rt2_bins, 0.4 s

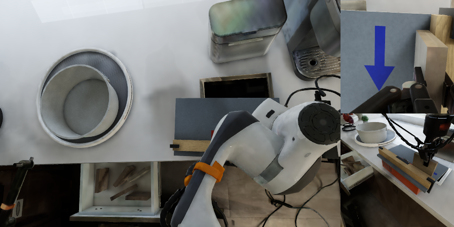R 522 -367 172, 1 -5 -100, -100 -8 0, 17. Camera 456 -173 881, 17 17 -97, 9 -98 -16

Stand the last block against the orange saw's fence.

0 128 128 125 128 128 128 255
